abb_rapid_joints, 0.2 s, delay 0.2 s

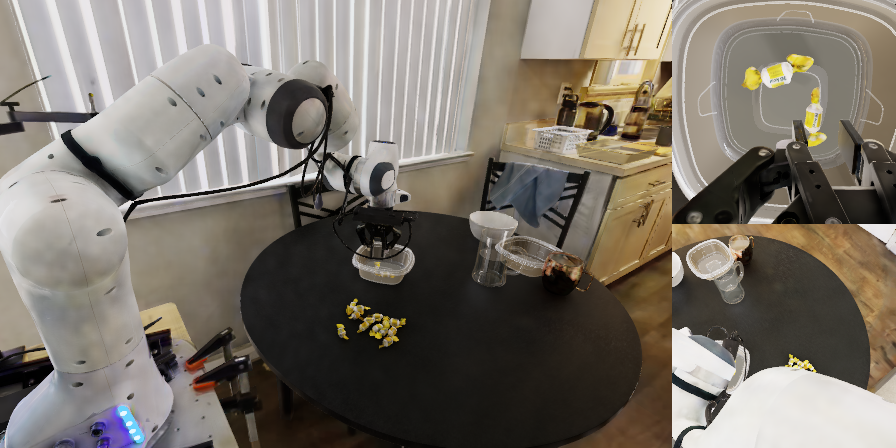R joints 8 57 11 -77 -13 133 -14, 701 208 51, 0 -1 -100, -62 78 -1, 29. Camera 51 -508 583, 52 75 -41, 82 -57 1
MoveAbsJ [8.2,56.6,11.3,-77.3,-13.1,132.9,-14.3], vmax, fine, tool0;
g_MoveTo 29.0;

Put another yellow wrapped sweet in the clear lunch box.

MoveAbsJ [-1.6,35.0,15.3,-110.0,-14.4,142.9,-26.9], vmax, fine, tool0;
g_MoveTo 41.9;
